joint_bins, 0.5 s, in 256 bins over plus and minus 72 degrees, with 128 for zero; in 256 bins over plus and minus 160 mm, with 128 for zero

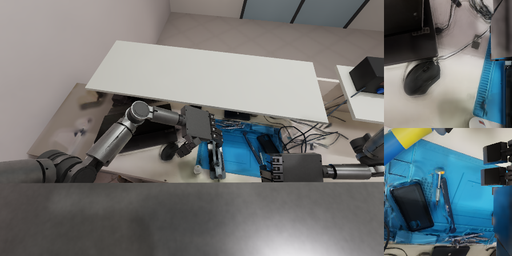R joints -29 57 83 60 -112 -99 -32, 170 -353 121, 34 -11 -94, -66 -74 -15, 55, tips -107 -43 149, -130 -99 150, -108 -119 151, -51 -80 43, -35 -101 42. L joints -115 -107 -74 52 -46 -60 -94, 306 10 143, -6 50 -87, 72 -58 -39, 163, tips -105 7 160, -199 181 113, -177 205 114, -47 84 40, -29 104 40. Torso joints 36. Base. Camera 37 -1 799, 47 0 -88, 0 -100 -1

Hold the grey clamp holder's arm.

135 163 138 116 128 139 165 72 128 126 127 132 132 127 132 132 127 128 128 128 128 128 128 125 130 133 126 123 130 126 246 128 128 128 128 128 128 128 128 128 128 128 128 128 128 128 128 128 128 128
